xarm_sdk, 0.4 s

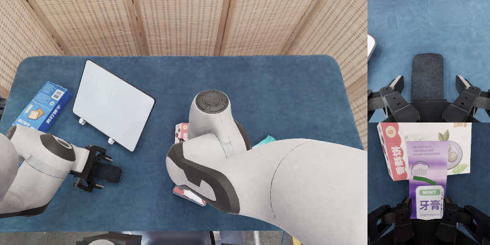R 354 -35 89, -9 1 -100, -8 -100 -1, 44. L 279 282 30, -5 -45 -89, -99 13 -1, 83. Camera 152 1 841, 39 3 -92, 8 -100 0
right.set_servo_cartesian([354.2, -35.0, 88.7, -179.6, 5.2, -4.5])
right.set_gripper_position(439)
left.set_servo_cartesian([279.4, 282.1, 30.3, -179.4, -26.7, -97.7])
left.set_gripper_position(831)

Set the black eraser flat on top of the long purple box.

right.set_servo_cartesian([353.2, -38.2, 80.8, -180.2, 4.7, -4.5])
right.set_gripper_position(38)
left.set_servo_cartesian([284.1, 288.4, 21.7, -179.9, -24.7, -98.5])
left.set_gripper_position(638)
